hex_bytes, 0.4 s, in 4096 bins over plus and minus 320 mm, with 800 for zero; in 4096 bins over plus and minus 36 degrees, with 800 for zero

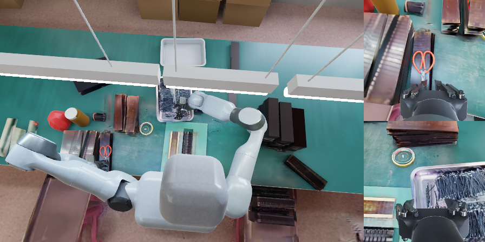R -42 1294 502, -46 89 7, 4 -6 100, 81. L -472 1283 172, -5 94 34, 99 0 14, 21. Camera 1386, 1 95 32, 100 -1 0

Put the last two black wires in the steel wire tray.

7798127DF7F27E78000D8800800800800800800C0A
